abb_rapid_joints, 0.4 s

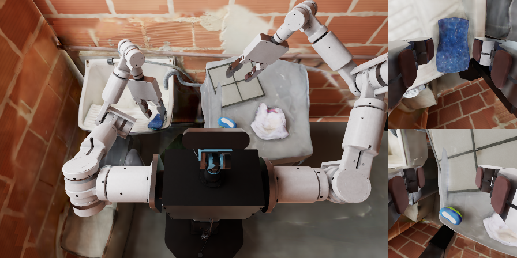R joints 16 69 12 -64 -71 -91 -136, 612 -169 194, 9 41 -91, 6 -91 -40, 101. L joints -142 -88 121 -91 -53 132 -37, 478 272 16, -16 -14 -98, -34 -92 19, 79. Camera -199 45 1152, 47 1 -88, 0 -100 -1
T_ROB_R: MoveAbsJ [16.0,69.2,12.0,-63.6,-71.0,-91.0,-136.2], vmax, fine, tool0;
T_ROB_R: g_MoveTo 100.8;
T_ROB_L: MoveAbsJ [-142.3,-87.8,121.3,-91.0,-53.1,132.1,-37.3], vmax, fine, tool0;
T_ROB_L: g_MoveTo 79.3;

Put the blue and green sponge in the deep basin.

T_ROB_R: g_MoveTo 101.0;
T_ROB_L: MoveAbsJ [-142.0,-87.3,120.7,-91.2,-52.9,131.3,-37.1], vmax, fine, tool0;
T_ROB_L: g_MoveTo 79.4;
